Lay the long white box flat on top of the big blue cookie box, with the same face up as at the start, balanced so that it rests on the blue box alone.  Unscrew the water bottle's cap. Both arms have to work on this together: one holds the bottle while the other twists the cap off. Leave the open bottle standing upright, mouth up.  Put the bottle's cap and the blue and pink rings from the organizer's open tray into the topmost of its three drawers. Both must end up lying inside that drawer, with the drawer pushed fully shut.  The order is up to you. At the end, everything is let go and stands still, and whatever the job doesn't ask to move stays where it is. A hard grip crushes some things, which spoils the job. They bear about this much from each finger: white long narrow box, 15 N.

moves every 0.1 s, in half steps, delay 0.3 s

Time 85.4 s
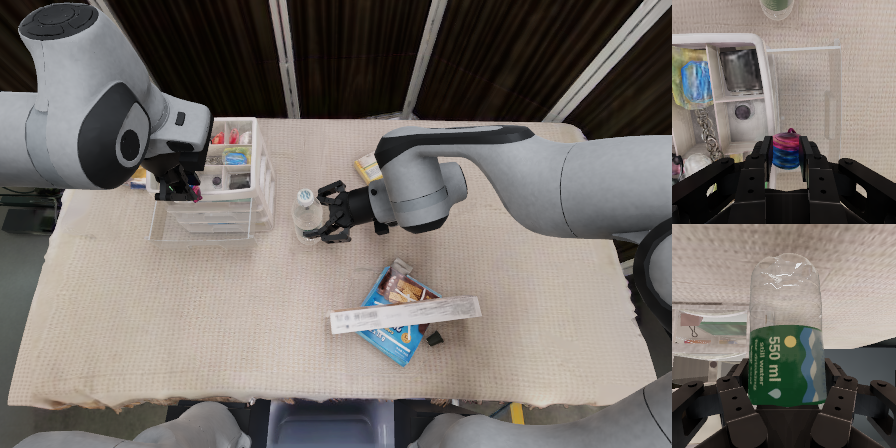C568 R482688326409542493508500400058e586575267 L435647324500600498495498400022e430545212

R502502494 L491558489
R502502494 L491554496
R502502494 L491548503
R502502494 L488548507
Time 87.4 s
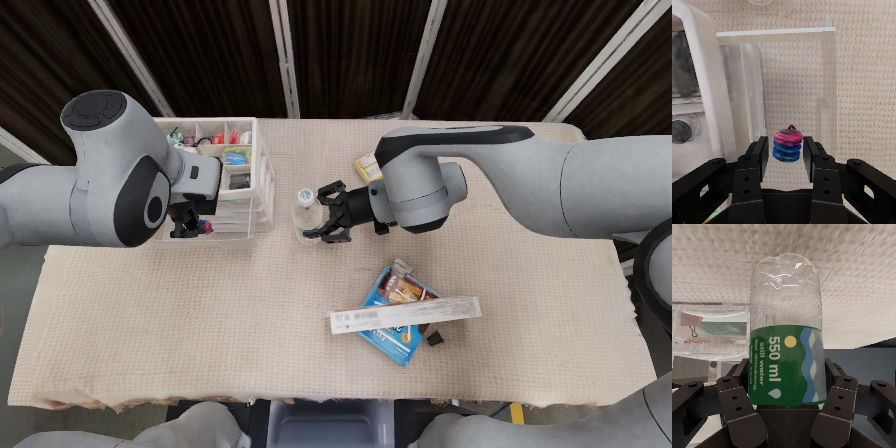C568 R482688326409542493508500400058e586575267 L434666318500600501496501400030e430545214

R502502494
R502502494 L502496504
R502502494 L502496504
R502502494 L502496504
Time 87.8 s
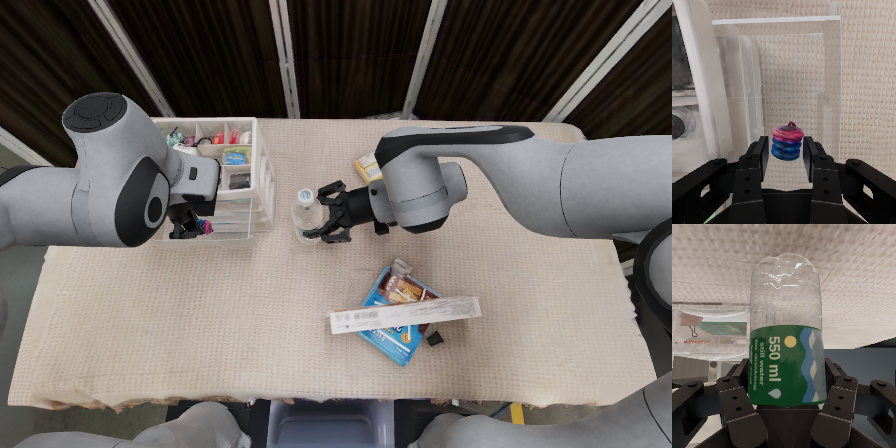C568 R482688326409542493508500400058e586575267 L433668318500600500497500400030e430545216

R502502494 L501496503
R502502494 L501496503
R502502494
R502502494
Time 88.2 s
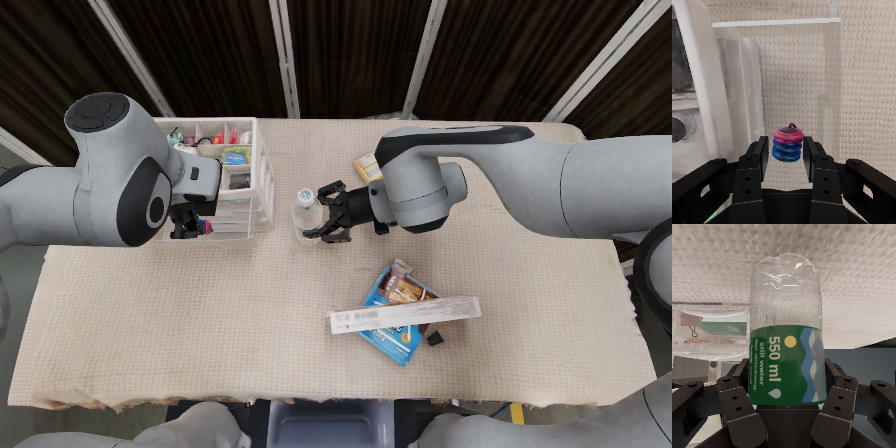C568 R483688326409542493508500400058e586575267 L433668318500600500497500400030e430545216

R502502494
R502502494
R502502494
R502502494 L499480497
R502502494 L499458497
R502502494 L504424498
R502502494 L508396496
R502502494 L531388494
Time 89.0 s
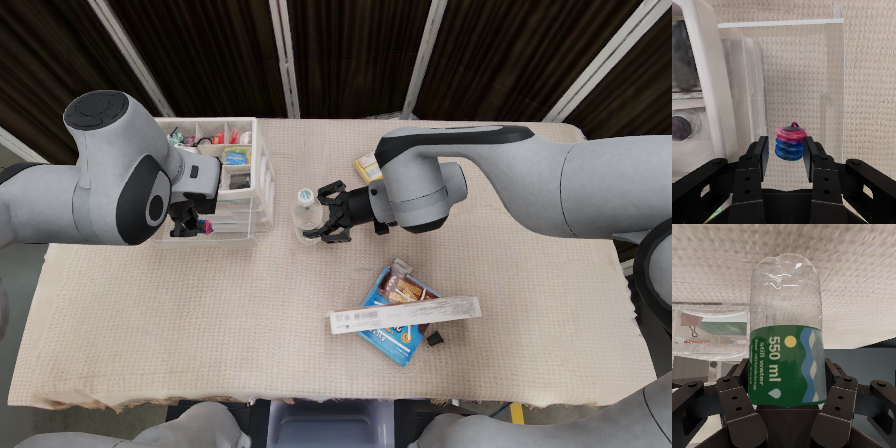C568 R483688326409542493508500400058e586575267 L433667319500600500497500400030e430545215

R502502494 L552392491
R502502494 L575418488504498498500
R502502494 L593442488502496497500
R502502494 L597462488
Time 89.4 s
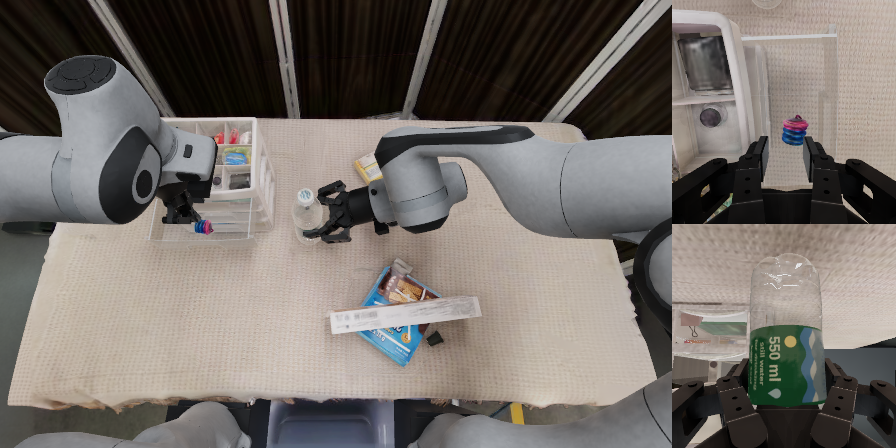C568 R483688326409542493508500400058e586575267 L435656321499600499497499400030e430545212

R502502494 L602470489499496494521
R502502494 L605470491497496493521
R502502494 L603472494498496492520
R502502494 L604476500498496492507
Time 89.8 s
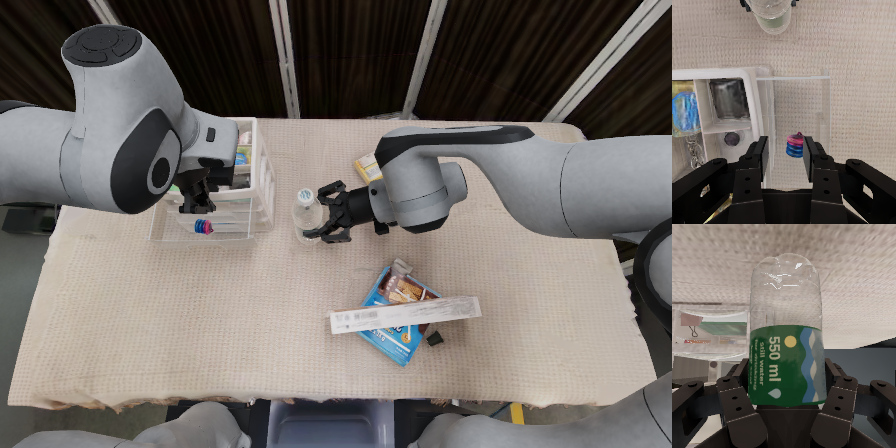C568 R483688326409542493508500400058e586575267 L446647321497600501498501400031e431545208

R502502494 L606484504496496492500
R502502494 L593490505494496494500
R502502494 L591500511494496494500
R502502494 L586506515494496494500
